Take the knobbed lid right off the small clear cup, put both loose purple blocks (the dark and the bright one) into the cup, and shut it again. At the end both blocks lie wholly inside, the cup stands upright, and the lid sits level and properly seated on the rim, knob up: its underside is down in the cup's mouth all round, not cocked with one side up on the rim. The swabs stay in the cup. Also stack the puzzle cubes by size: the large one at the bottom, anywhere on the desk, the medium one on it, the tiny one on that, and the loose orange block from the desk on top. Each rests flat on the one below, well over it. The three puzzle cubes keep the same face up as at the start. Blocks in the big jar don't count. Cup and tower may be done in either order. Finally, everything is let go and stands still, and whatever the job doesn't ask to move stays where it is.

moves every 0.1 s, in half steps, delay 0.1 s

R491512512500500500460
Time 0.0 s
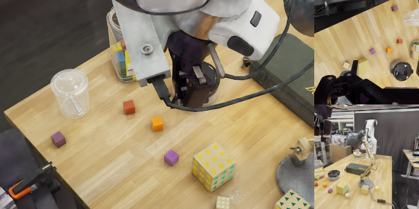C552 R506639368477595520472473592088e407561321

R482522525499502498460
R463546552497504495460
R449562567494504494465
R439576581494506494474
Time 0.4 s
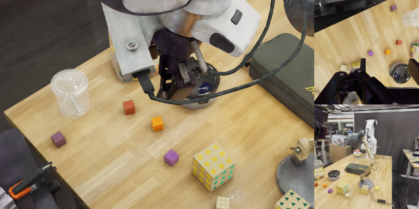C552 R499648377479596518473477593058e404562321

R441578584493508492483
R441578584495508491492
R439578585492508491500
R440578582492508491500
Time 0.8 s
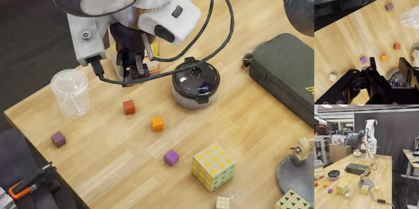C552 R488663393484598514476482596040e401562322

R439578585492508491500
R442578586493510492500
R442578586493510492500
R443578588492508491500
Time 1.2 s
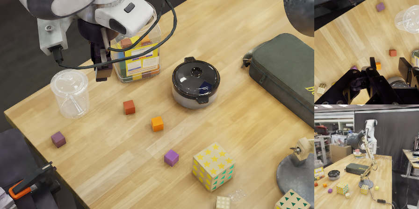C552 R474679411490599509482489598040e405561329

R442578586492508491500
R444578585490508492500
R445576587491506493500
R447572583494506494500
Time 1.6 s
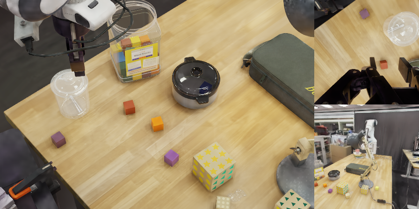C552 R460696429496600503486497599040e417561343

R453568577496506493500
R467548554497504495500
R479532538
R495510515
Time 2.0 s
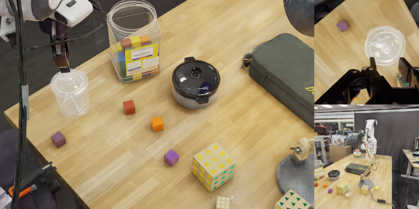C552 R451709443499600500489500599040e430565357

R500502504
hold
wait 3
R499518503
R500536504
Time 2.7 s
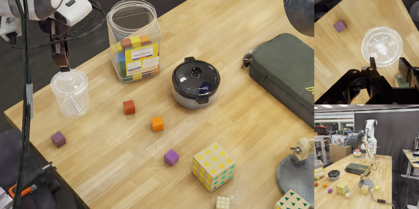C552 R451710444500600500489500599040e432566360

R499562505
R501574506
R501558506
R501536506
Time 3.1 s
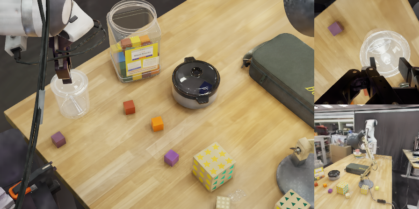C552 R450722444499600500489500599040e439571366

R504508502499500498460
R500502500499500498460
R500500500500500500463
R500500500500502500472
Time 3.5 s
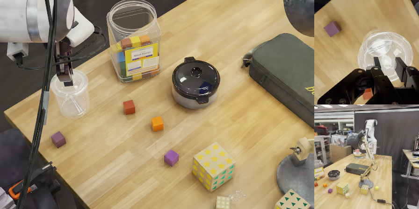C552 R450725445500600500489500599025e441573369

R500500500500502500480
R500500500500500500480
R500480500500500500480
R500462500
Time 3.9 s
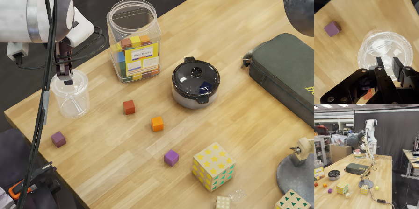C552 R450725445500600500490500599020e440572368

R514450480
R528454460
R555474428
R570488410
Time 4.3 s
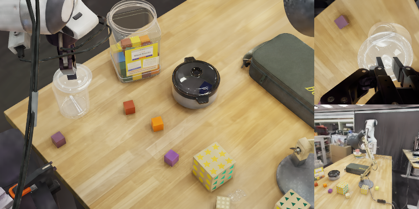C552 R457715437501600500490501599020e436568361

R565530417
R553562436
R530604461
R525622476
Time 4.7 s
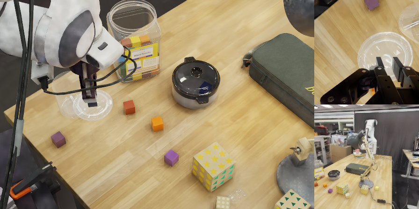C552 R468724423500600499490501599020e440568359

R510610494
R507588503
R505546504
R501528502
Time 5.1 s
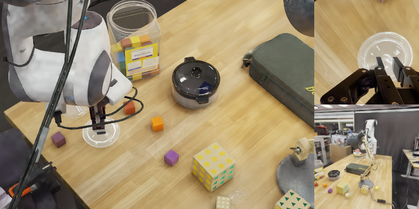C552 R470744421500600500490500599020e452580373

R503510501500500500516
R503504501500500500516
R501502502500500500516
R500500500500500500509
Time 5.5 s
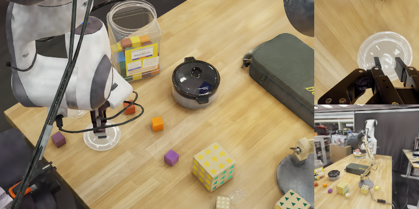C552 R470747421500600500490500599032e453582375

hold
hold
R500484500
R500468500
R522450487500512500507
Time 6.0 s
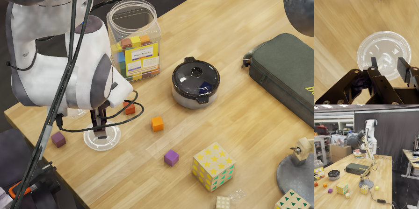C552 R470745421500600500490500599037e453581374

R543444474500524500507
R579458460498538501505
R596472454498550501500
R605486454501554502500
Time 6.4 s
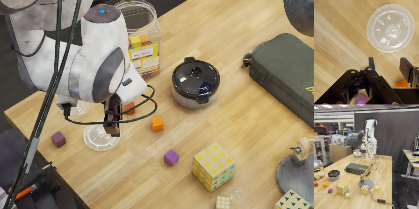C552 R487735414501600499519501598044e453575363

R603490455501556502500
R594496458500550500500
R588500464500540500500
R558502477500526500500
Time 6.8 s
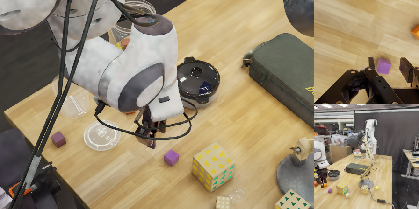C552 R506733405501600500551500586044e457575359

R541500483499514503500
R514500496
hold
R497502502
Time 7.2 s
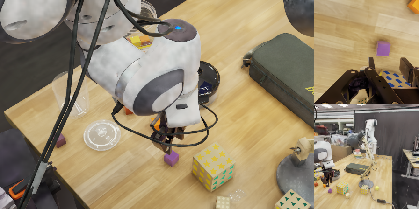C552 R513733402500600499559501581044e460577358

hold
hold
hold
R499518503502504499500
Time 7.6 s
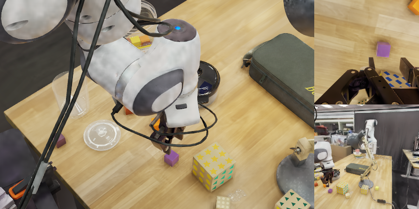C552 R513733402500600499559501581044e460577358

R500536504502508499500
R503562505500510500500
R506570506500508500500
R507554503
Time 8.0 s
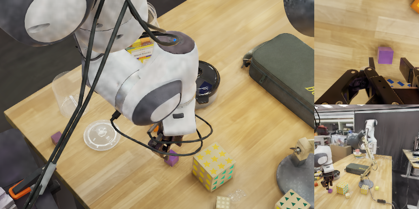C552 R513742402499600500563500578044e464582362

R503534501
R503508501499502498460
R503500501499500498460
R502500499499500498460
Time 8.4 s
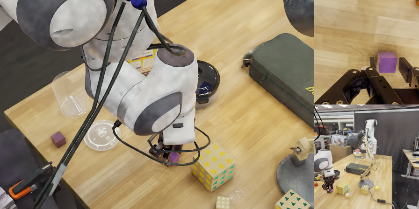C552 R513748403500600500564500577032e468587365

R502500499498500501469
R502500499498500501475
R500500500500500500475
R500500500500500500475
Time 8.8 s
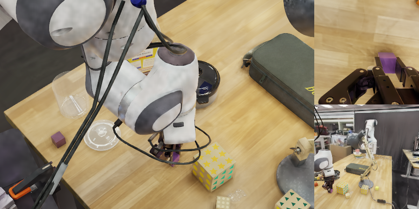C552 R513748403500600500564500577025e468587365

hold
hold
hold
hold
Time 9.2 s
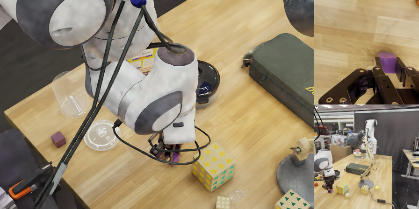C552 R513748403500600500564500577025e468586365

hold
R498482501
R498464501
R469436518500482500490
R440426536500466500490
R412432552500454500490
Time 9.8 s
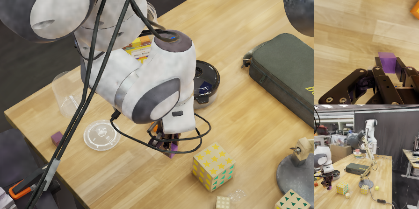C552 R510739406500600500556500583025e462581363

R406442556500446500490
R401454561500440500490
R401456561500436500490
R400460562500436500490
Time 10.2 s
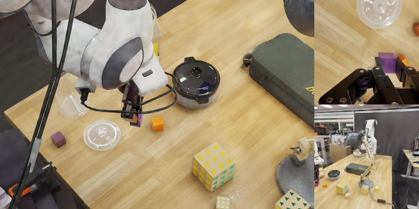C552 R489728419500600500516500599025e449572361

R401464561500436500490
R400466562498438501490
R399468565498440501490
R407474562500450500490
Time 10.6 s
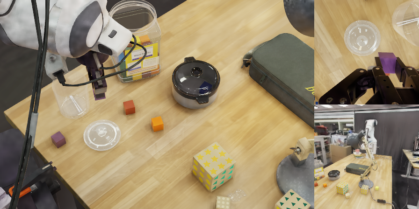C552 R467720433500600500467500594025e440569361

R414482558500460500490
R441498538500474500490
R466510525498484501490
R491514508500494500490
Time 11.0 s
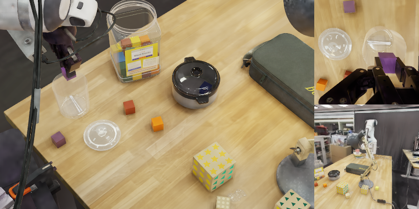C552 R451717444500600500443500582025e436569364

R500506504
hold
hold
hold
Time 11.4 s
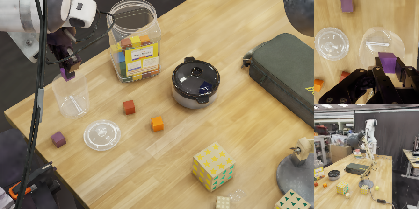C552 R450719445500600500442500581025e438570366

hold
R499512498
R501526497
R500558500
R503576501
R500574504
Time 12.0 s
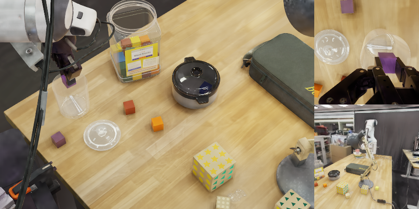C552 R450726444500600500442500581025e440573369

R503556505
R503532505
R501524502
R501510502500498500514
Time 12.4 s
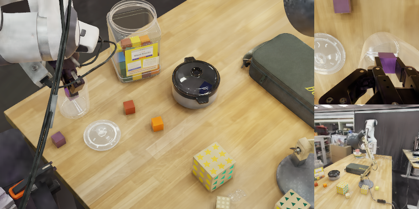C552 R450737444500600500442500581025e445579377

R501504502500498500507
R501500502500500500507
hold
hold
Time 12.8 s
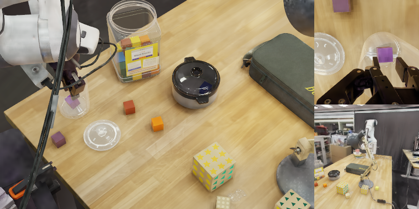C552 R450738444501600500441500581031e445580378

hold
hold
hold
R500480500
R498462501
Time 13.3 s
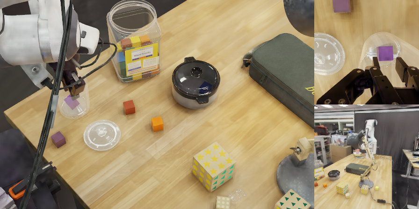C552 R450737444501600500441500581031e444579377

R499434498
R498424492
R489440458499498503512
R481462425499498503512
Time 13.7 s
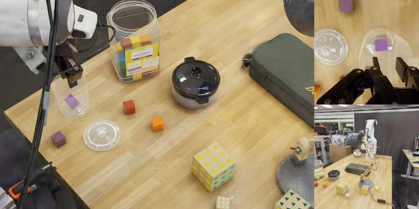C552 R450725443501600500441501581033e440573369

R471494394501496502510
R470506383502494499500
R474536406
R485554439503496501500
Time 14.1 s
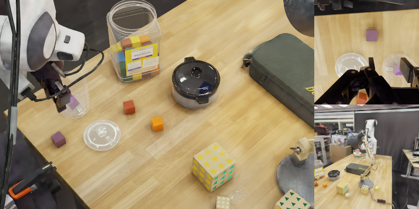C552 R445724422500600499439501579044e433566359

R497554479
R501540495
R503512505
hold
